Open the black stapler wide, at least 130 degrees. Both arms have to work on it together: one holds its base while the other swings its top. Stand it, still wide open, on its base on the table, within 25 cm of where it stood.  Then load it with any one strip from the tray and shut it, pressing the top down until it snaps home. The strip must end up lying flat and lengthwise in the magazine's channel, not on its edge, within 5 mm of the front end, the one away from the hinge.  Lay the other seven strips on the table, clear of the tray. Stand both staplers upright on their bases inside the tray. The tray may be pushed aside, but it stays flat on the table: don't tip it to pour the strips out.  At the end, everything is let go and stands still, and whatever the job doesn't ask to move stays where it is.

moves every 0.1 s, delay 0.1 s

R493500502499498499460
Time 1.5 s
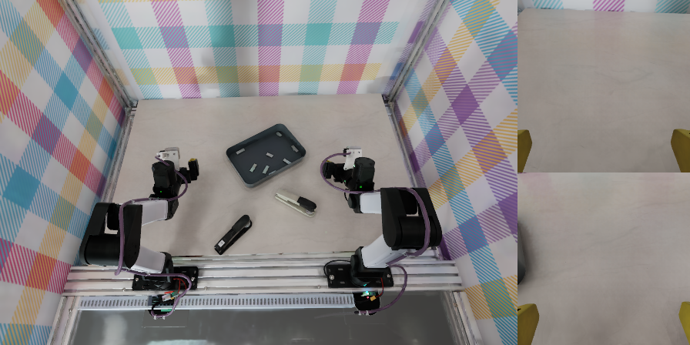C560 R573719391485549586599512510093 L425713387492545589600498510093

R486499503497496498460
R473498507494491495460
R464495511492487493477
R456491515489482489487
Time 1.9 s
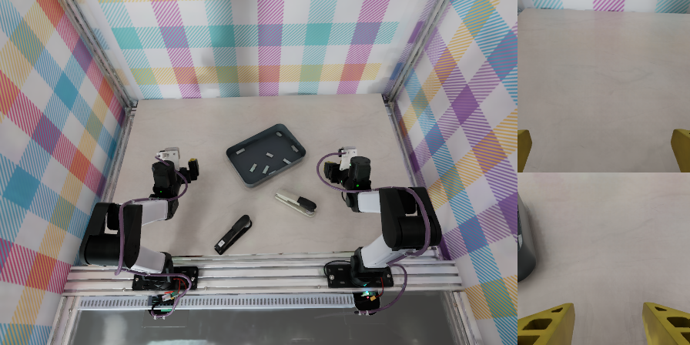C560 R567720391481553583598511515038 L425713387492545589600498510093

R452494514485478485500
R451500510480474482500
R452509505476472480500
R454517498472470479500
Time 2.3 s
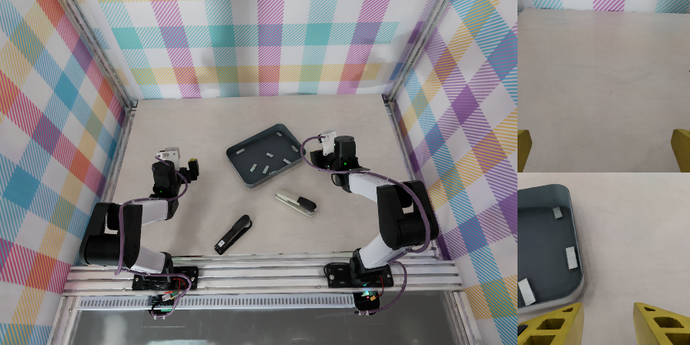C560 R551712400471562573593502536031 L425713387492545589600498510093

R453519493470469479500
R453518490471468480500
R453516488471468481500
R457515485473471483500
